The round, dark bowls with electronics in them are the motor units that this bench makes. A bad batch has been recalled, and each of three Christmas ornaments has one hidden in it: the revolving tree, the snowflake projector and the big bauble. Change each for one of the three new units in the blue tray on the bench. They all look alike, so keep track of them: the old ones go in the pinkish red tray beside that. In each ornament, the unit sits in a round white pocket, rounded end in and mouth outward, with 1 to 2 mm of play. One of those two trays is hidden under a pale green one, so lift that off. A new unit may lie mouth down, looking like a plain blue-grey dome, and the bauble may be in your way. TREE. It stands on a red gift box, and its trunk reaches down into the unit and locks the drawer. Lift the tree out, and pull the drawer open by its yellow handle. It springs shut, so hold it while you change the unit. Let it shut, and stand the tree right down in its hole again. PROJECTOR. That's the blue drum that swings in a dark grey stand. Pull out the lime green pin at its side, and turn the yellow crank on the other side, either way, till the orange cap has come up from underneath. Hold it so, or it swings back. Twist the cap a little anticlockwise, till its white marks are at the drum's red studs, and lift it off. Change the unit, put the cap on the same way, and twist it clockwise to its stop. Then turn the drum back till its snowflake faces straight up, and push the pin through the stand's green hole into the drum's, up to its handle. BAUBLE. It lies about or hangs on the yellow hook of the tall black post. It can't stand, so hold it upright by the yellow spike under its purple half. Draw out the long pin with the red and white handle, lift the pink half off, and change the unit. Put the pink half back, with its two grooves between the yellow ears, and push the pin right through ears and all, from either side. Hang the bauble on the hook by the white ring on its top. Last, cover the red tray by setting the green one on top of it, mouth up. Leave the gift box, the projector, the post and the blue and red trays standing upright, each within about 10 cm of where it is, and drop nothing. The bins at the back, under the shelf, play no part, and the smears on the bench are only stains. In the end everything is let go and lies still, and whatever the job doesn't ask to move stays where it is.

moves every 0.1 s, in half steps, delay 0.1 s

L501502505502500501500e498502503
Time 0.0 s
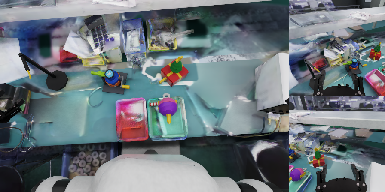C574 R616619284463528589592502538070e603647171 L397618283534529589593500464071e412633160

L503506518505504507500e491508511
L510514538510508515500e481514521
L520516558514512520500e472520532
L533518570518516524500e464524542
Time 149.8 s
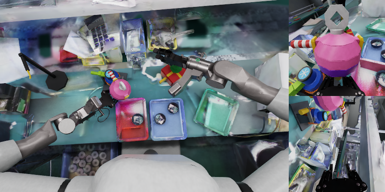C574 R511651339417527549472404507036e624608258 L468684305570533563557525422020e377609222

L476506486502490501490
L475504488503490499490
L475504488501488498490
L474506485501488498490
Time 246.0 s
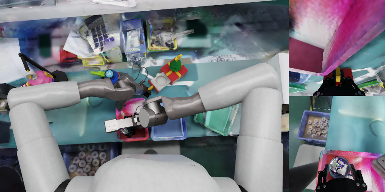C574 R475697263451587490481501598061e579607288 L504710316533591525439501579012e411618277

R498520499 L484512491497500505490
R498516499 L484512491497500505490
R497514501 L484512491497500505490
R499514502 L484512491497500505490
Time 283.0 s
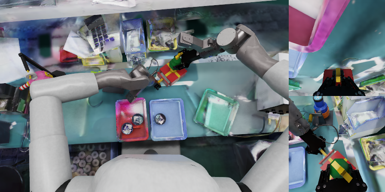C574 R536680343437577507512500599050e613601270 L517710326533591524439501579012e426619284

L497508501
L496508500
L496508500
L497508501
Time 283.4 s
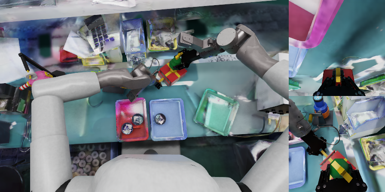C574 R536680343437577507512500599050e613601270 L518710327533591524439501579012e428619284

L497506501
L497506501
L497506501
L496506500
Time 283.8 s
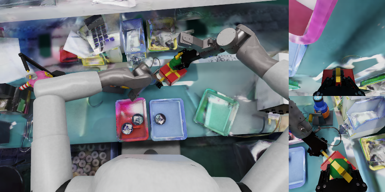C574 R536680343437577507512500599050e613601270 L519710328532592524439501579012e429619284

L494506499498500503524
L492506498498500503524
L497504498499500502519
hold
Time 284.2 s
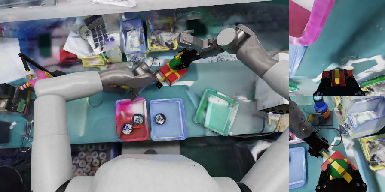C574 R536680343437577507512500599050e613601270 L518711328531592523439501579032e429619285

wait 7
R500502500
R502504501
R502508501
R502510501
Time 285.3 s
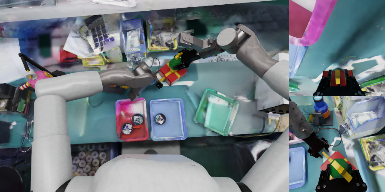C574 R536680343437577507511500599050e613601270 L519711328531592523439501579034e430619285

R503512499
R503514499
R504514500
R504514500
